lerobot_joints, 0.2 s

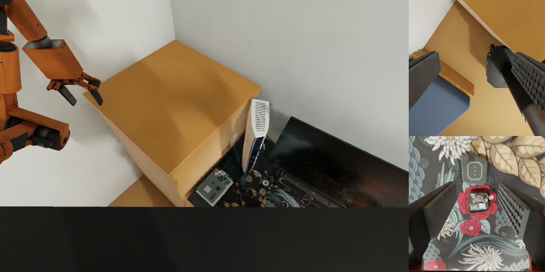R joints 78 -71 -97 -87 18 72 -40, 132 -369 62, 1 0 -100, 72 -69 0, 46. L joints -141 -81 114 -109 -50 147 -54, 459 362 600, -1 -1 -100, 0 -100 1, 73. Torso joints 210. Base. Camera 56 -1 1039, 54 1 -84, 1 -100 -1
{"right_j1.pos": 77.8, "right_j2.pos": -71.0, "right_j3.pos": -97.4, "right_j4.pos": -86.6, "right_j5.pos": 17.8, "right_j6.pos": 71.8, "right_j7.pos": -40.2, "right_grip.pos": 63, "left_j1.pos": -141.1, "left_j2.pos": -81.0, "left_j3.pos": 114.5, "left_j4.pos": -109.5, "left_j5.pos": -50.0, "left_j6.pos": 146.7, "left_j7.pos": -53.8, "left_grip.pos": 100, "t1.pos": 209.9, "forward.pos": 0.0, "left.pos": 0.0, "turn_left.pos": 0.0}

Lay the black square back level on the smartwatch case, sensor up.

{"right_j1.pos": 78.5, "right_j2.pos": -71.6, "right_j3.pos": -97.9, "right_j4.pos": -84.4, "right_j5.pos": 17.2, "right_j6.pos": 70.9, "right_j7.pos": -40.2, "right_grip.pos": 67, "left_j1.pos": -141.1, "left_j2.pos": -81.0, "left_j3.pos": 114.5, "left_j4.pos": -109.5, "left_j5.pos": -50.0, "left_j6.pos": 146.7, "left_j7.pos": -53.8, "left_grip.pos": 100, "t1.pos": 209.9, "forward.pos": 0.0, "left.pos": 0.0, "turn_left.pos": 0.0}
